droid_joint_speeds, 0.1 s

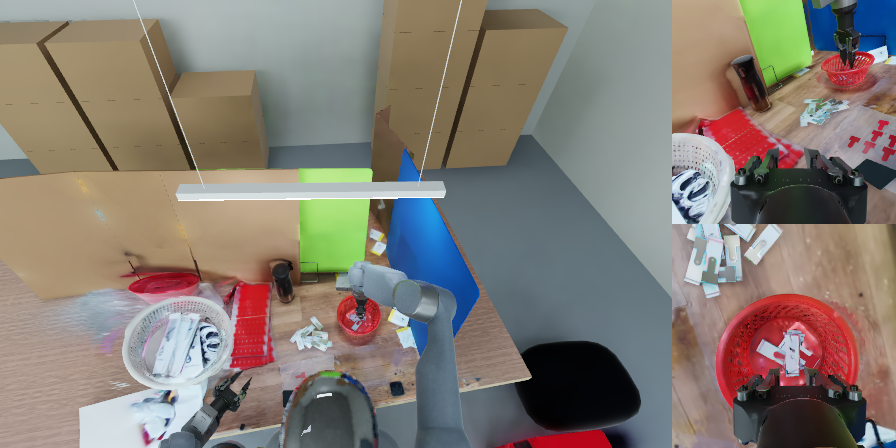R joints 43 88 -120 60 76 -30 -41, 587 -90 53, 4 -6 -100, 99 -11 5, 32. L joints 119 -72 -66 -134 -9 10 36, 302 297 151, 81 -30 -51, -47 -84 -27, 34. Camera -73 -11 1296, 68 3 -73, 4 -100 0

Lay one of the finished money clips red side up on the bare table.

[-0.17, -0.09, 0.17, -0.27, -0.44, 0.06, -0.39, 0.70, 0.00, 0.00, 0.00, 0.00, 0.00, 0.00, 0.00, 0.67]
